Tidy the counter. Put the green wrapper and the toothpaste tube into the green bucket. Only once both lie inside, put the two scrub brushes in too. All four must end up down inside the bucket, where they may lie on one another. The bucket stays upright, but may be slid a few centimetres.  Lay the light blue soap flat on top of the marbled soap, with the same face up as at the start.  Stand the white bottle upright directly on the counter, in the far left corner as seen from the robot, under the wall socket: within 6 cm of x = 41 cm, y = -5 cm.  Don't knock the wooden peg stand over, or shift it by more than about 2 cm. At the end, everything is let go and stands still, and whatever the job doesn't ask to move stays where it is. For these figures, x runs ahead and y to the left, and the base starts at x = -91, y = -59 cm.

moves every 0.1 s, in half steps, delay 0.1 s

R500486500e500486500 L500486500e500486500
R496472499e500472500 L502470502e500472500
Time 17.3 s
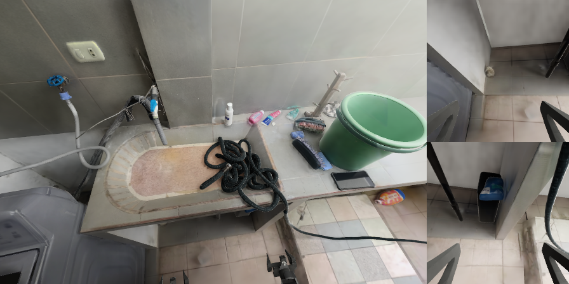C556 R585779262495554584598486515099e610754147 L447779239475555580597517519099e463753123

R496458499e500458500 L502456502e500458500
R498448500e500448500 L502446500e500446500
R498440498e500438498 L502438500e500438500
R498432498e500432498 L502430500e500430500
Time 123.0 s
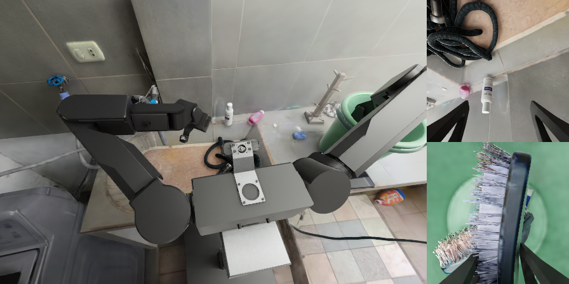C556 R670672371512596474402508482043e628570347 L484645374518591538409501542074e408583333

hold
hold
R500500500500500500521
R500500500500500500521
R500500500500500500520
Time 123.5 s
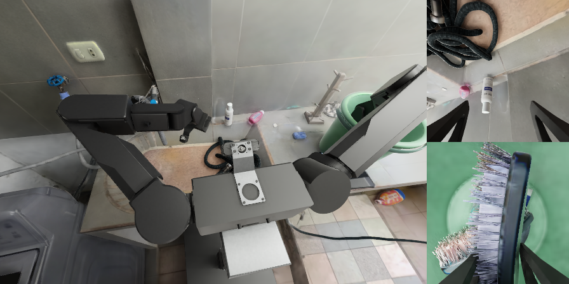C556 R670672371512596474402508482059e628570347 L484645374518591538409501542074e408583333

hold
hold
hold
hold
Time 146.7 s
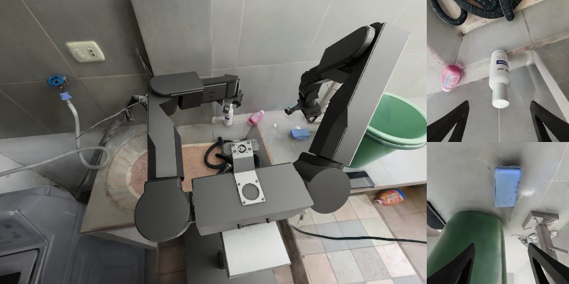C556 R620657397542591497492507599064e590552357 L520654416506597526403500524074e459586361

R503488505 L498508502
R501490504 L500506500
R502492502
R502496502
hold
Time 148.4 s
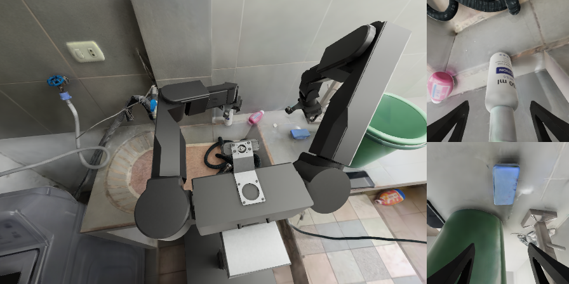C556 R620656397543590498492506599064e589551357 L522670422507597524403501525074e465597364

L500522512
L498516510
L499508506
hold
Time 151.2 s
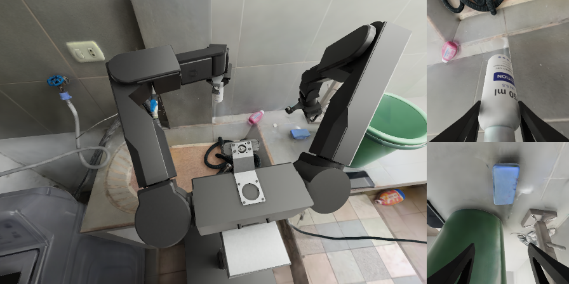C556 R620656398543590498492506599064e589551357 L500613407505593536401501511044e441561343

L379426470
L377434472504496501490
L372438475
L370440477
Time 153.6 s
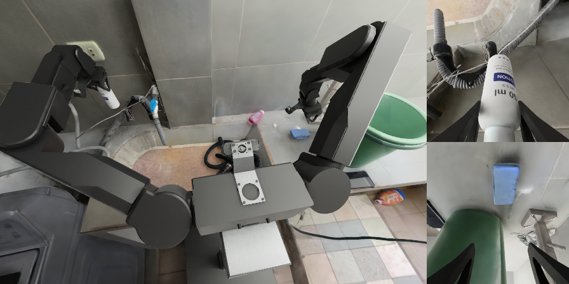C556 R620656398543590498492506599064e589551357 L385615397501596528400500506044e395573306

L494490499
L494490499
L494492497
L494494497
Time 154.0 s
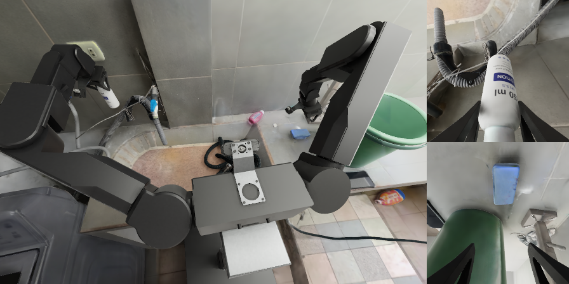C556 R620656398543590498492506599064e589551357 L384614397501596528400500505044e394573305

L498494500
L502492502
L500494500
L500494500
L502494500
L502494500
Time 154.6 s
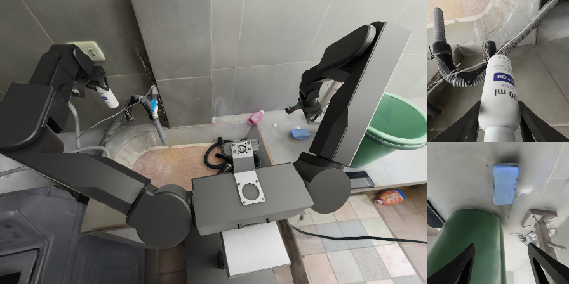C556 R620656398543590498492506599064e589551357 L384614397501596529400500505044e394573305

hold
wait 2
B500505500
B500510500
B500515500
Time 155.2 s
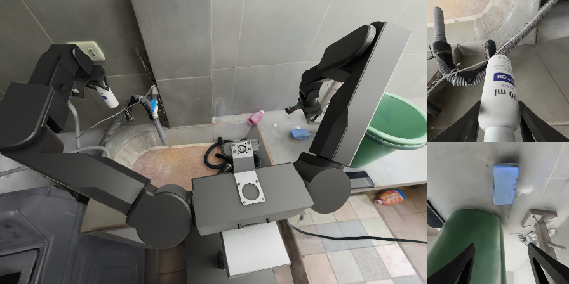C556 R620656398543590498492506599064e589551356 L384614397501596529400500505044e393573305

B500518500
B500520500
B500520500
B501520500
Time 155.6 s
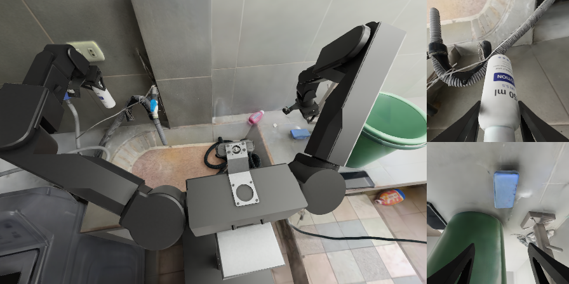C556 R615656397543590498492506599064e585551356 L379614396501596529400500505044e390573304

B501520500
B501520500
B500520500
B500520500
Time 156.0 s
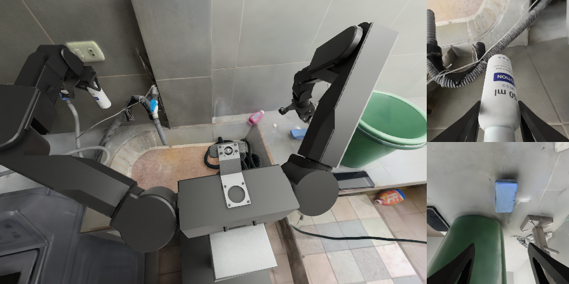C556 R611656396543590498492506599064e580551355 L375614395501596529400500505044e385573303

B501520500
B501520500
B501520500
B501520500
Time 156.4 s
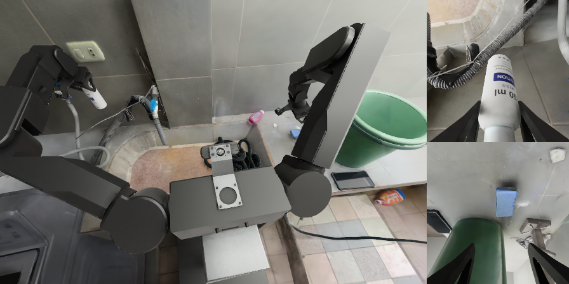C556 R606656395543590498492506599064e575551354 L370614395501596529400500505044e380573302

B501520500
B501516500
B501511500
B501506500
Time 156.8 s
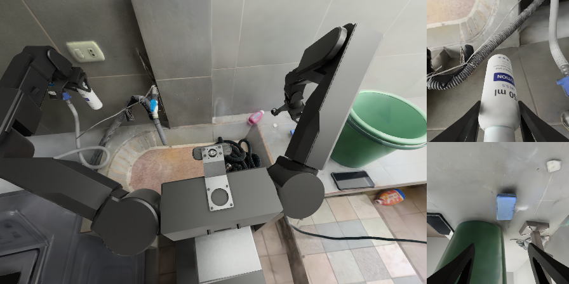C556 R602656394543590498492506599064e572551353 L366614394501596529400500505044e376573302

hold
hold
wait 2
L492516521498500500490
L483532540494498499490
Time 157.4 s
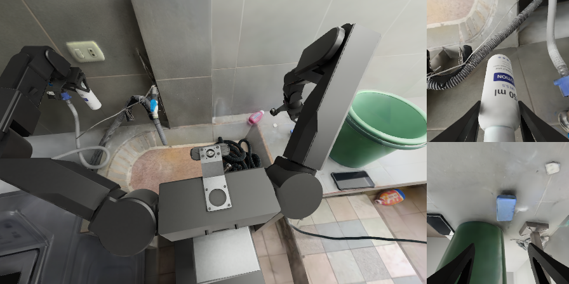C556 R601656394543590498492506599064e571551353 L365613394501595530400500506044e377574305

L475558559492494501490
L472580564490492500490
L477592549494494499490
L479596537498494500490
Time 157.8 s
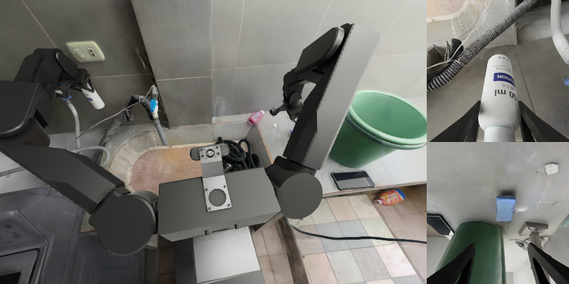C556 R601656395543590498492506599064e570551353 L362624406501596527400500504044e380577315

L483604513
L485608503494500499490
L489612496492502501490
L483612493492500501490e489558514
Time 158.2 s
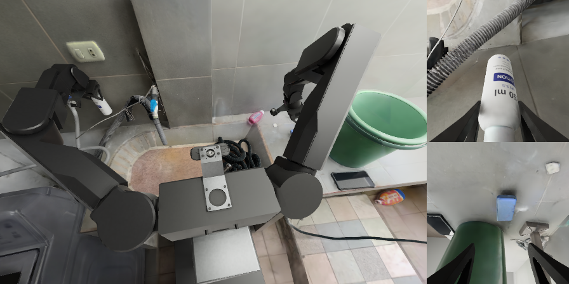C556 R601656394543590498492506599064e571551353 L361642409502596528400501505044e381586321

L483606493492502501490e491560517
L490596500
L484582499
L487576502498500502490
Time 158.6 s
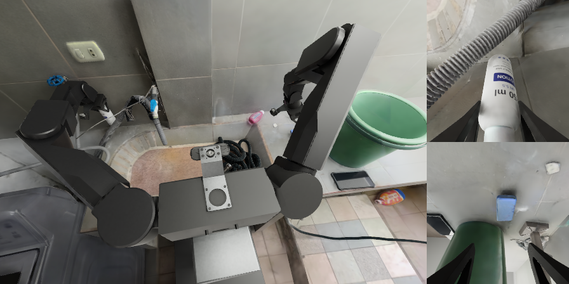C556 R601656394543590498492506599064e571551353 L358659409502597525400501506044e380595325

L495568507
L497568506496502501490
L493558503
L490550500
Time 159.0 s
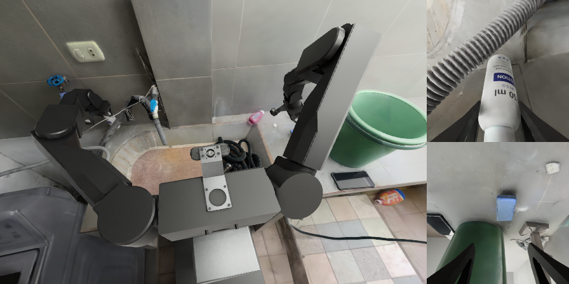C556 R601656394543590498492506599064e571551353 L358669411503597526400501508044e382600329

L490540500
L494534499
L496524499
L498518498
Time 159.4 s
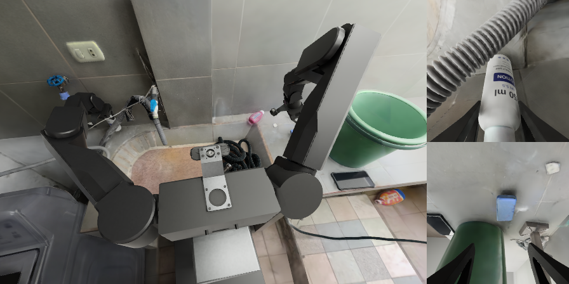C556 R601656394543590498492506599064e571551353 L357673412502597525400500508044e384603331

L499514496496500499519
L501514496496502499519
L500516498498500500517
L501516494
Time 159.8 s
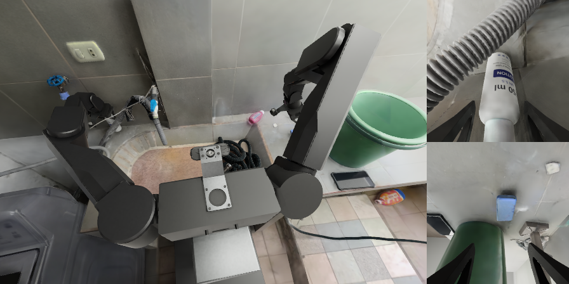C556 R601656394543590498492506599064e571551353 L357673412502597526400500508061e384604332

L501512494
L501506496
L500504498
hold
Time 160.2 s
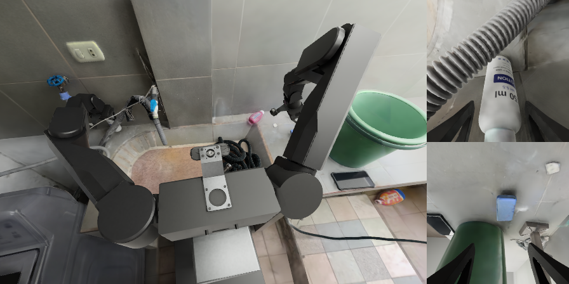C556 R601656394543590498492506599064e571551353 L357675411502597524400500508061e385605332

hold
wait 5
L503480496
L504460490
L510428488500500500500
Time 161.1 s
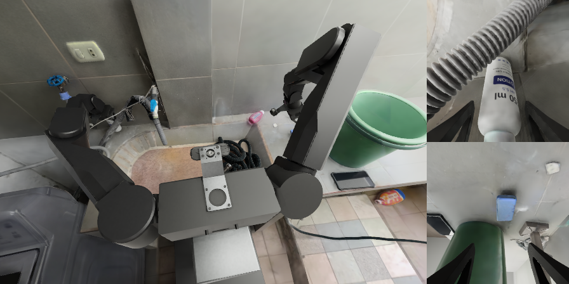C556 R601656394543590498492506599064e571551353 L357674411502597523400501507061e384603331

L504400487504498501500
L510390492
L514396490502500500500
L513396496504498501500
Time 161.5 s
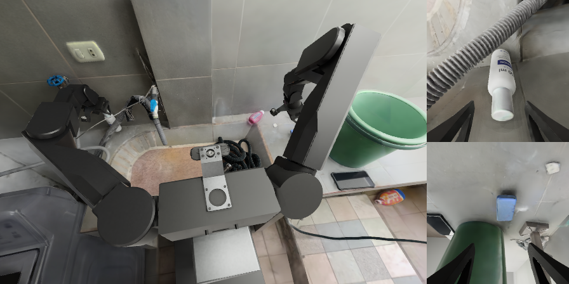C556 R601656394543590498492506599064e571551353 L358657408501597523400500504061e380594325

L514392498506498499500
L511394498506498499500
L509396497
L507404493
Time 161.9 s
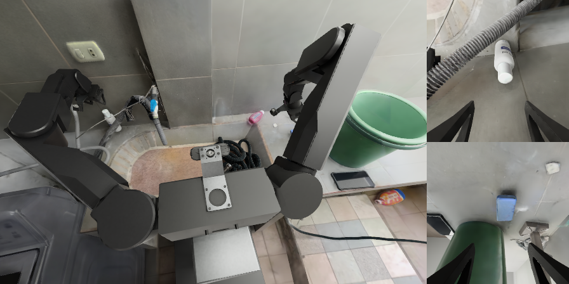C556 R601656394543590498492506599064e571551353 L360639408500597524400500502061e380586321

L508412491
L506428487502500500500
L507440485
L504462491
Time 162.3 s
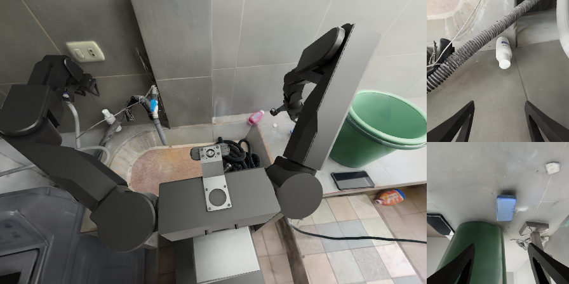C556 R601656394543590498492506599064e571551353 L361627406500597523400499501061e381581318

L503478494e501484492
L499488496e501488494
L495488495
L498486498
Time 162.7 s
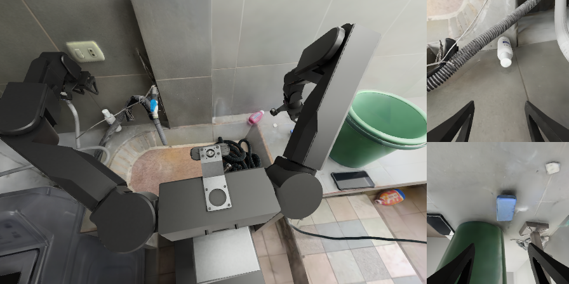C556 R601656394543590498492506599064e571551353 L361626405501597524400500502061e381579318

L499486496
L500488498
L498494498
L496500497
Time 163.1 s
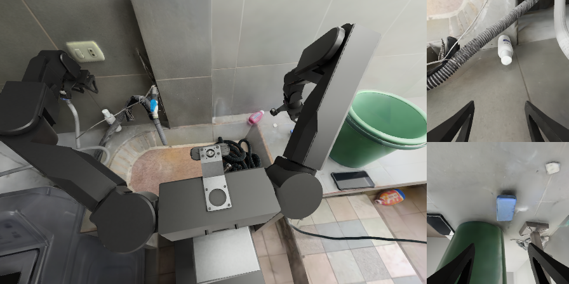C556 R601656394543590498492506599064e571551353 L361624405501597525400500502061e381578317

L496500497
hold
hold
hold
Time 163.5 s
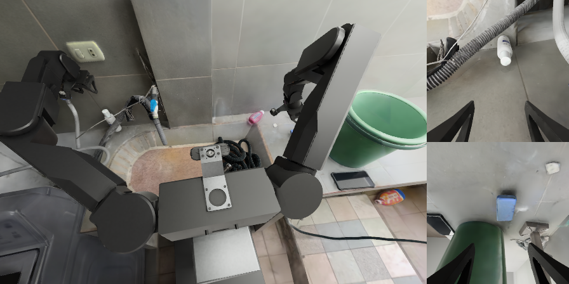C556 R601656394543590498492506599064e571551353 L361624405501597524400500502061e381578317

hold
hold
hold
hold
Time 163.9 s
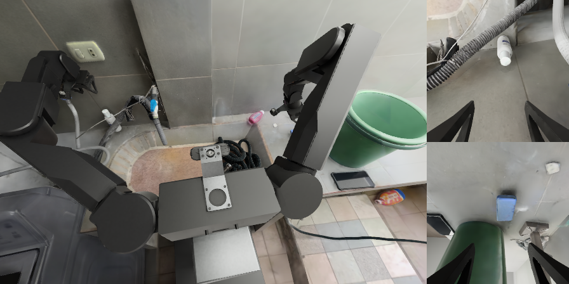C556 R601656394543590498492506599064e571551353 L361624405500597524400500502061e381578317

hold
hold
hold
hold
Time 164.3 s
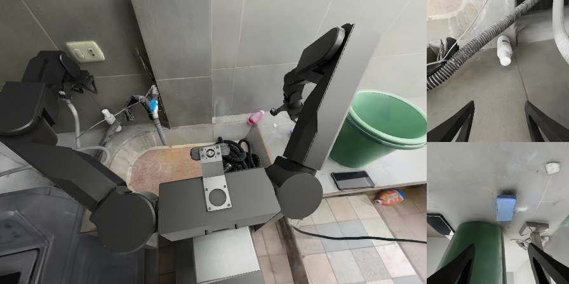C556 R601656394543590498492506599064e571551353 L361624405500597524400500502061e381578317

hold
hold
hold
hold
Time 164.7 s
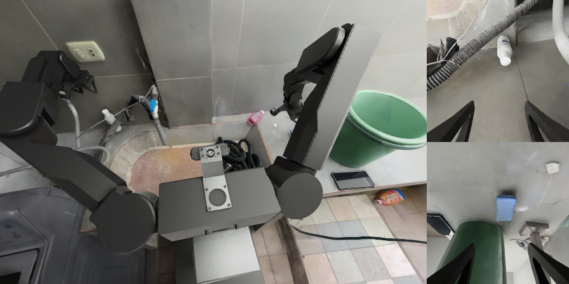C556 R601656394543590498492506599064e571551353 L361624405500597524400500502061e381578317

done
